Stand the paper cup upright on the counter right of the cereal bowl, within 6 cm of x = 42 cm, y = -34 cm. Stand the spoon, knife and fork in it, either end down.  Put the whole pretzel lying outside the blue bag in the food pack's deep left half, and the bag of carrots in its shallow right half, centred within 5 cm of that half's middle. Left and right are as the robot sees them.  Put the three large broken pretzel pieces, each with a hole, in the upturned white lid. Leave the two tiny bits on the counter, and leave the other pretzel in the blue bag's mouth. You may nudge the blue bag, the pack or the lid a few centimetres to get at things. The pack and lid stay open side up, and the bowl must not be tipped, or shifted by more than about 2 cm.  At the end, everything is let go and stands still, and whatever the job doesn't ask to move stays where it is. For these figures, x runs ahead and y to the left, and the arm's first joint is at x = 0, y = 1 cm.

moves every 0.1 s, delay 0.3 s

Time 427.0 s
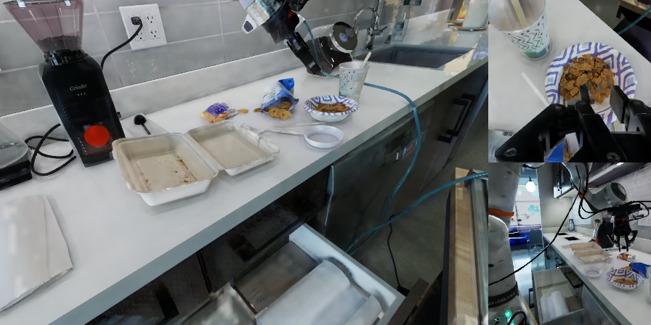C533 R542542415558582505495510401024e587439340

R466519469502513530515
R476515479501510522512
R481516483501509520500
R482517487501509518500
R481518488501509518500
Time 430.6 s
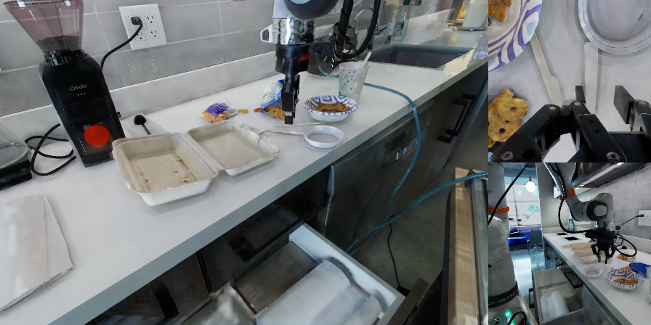C533 R525569393499600500471499404033e597433331

R500513507
R500511507
R500510507
R501509506501498499467
R501507506501498499467
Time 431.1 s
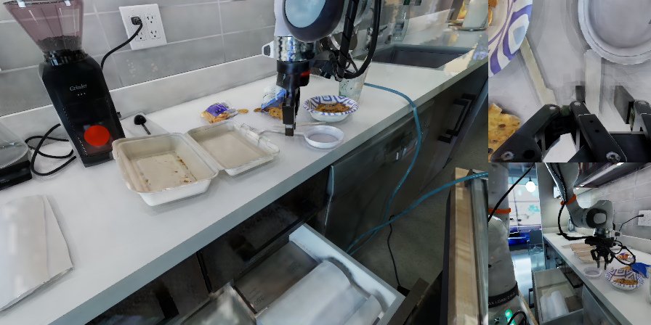C533 R525574393499600499471499404033e595434334

R501506506501499498470
R501506506501499498479
R501506506501499498486
R501506506501499498486
R500506505501500498486
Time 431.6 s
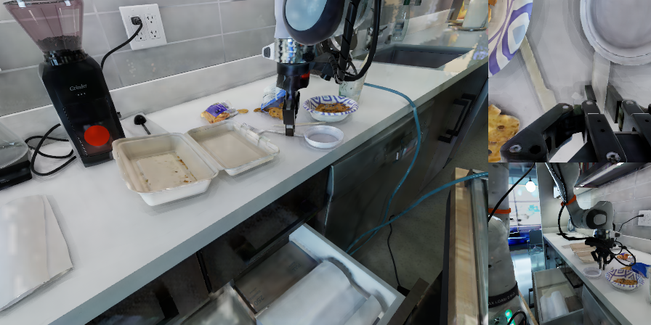C533 R525574393498600500472499404014e594434334

R499506503
R499506501
R499506500
R499505499
R499498501
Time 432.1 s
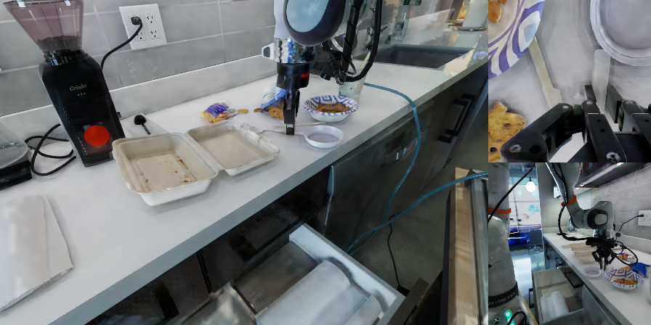C533 R525574395499600501474501404014e594434335

R498491503
R498478503
R498466502
R499456499
R500450497
R502458494
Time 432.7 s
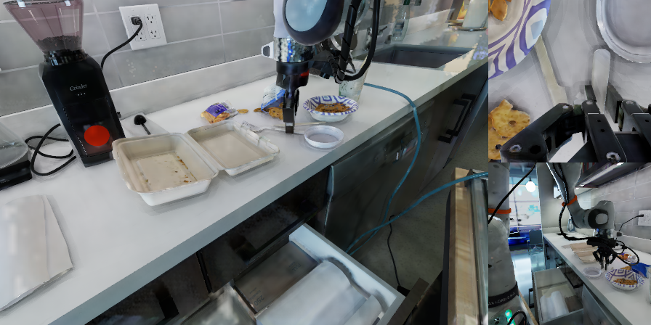C533 R525573397499600501473501404014e595434334

R503469492
R503480491
R503487490
R502489490
R501490491
